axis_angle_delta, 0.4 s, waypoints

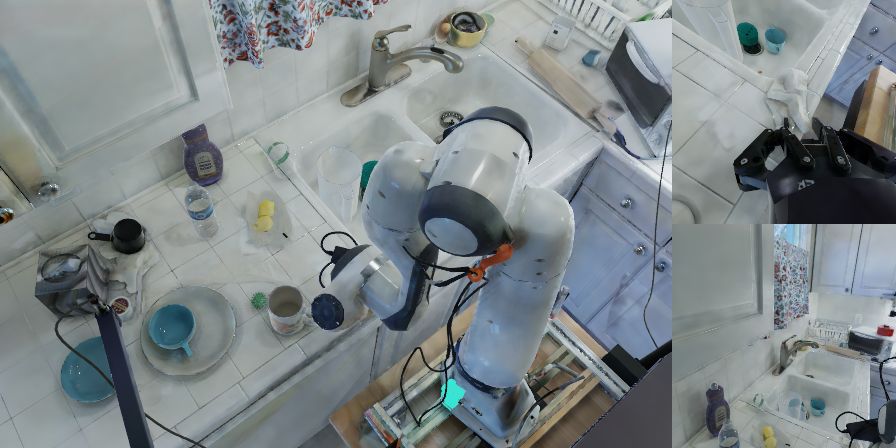R 282 32 225, 18 -57 -80, -85 -51 17, 46. Camera -115 473 1461, 42 -33 -85, -61 -79 0

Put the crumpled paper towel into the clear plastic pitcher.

position: -0.1 0.1 -0.1; rotation: 0.66 -0.52 -0.54 0.3; gripper: 4.6
